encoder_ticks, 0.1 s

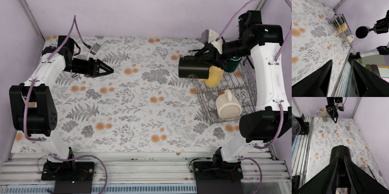R joints 0 94 112 -87 -49 -75, 320 -183 359, 25 75 -61, 97 -18 17, 15. L joints 0 99 79 -54 68 13, 348 148 234, 10 -93 -37, -47 -37 80, 49. Camera -187 37 939, 51 -5 -86, -1 -100 4
2045,3113,3326,1057,1490,1191,15,2043,3176,2948,1430,2817,2200,49

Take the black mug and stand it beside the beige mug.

2111,3131,3318,1146,1397,1173,0,2020,3124,2839,1739,2892,1968,50
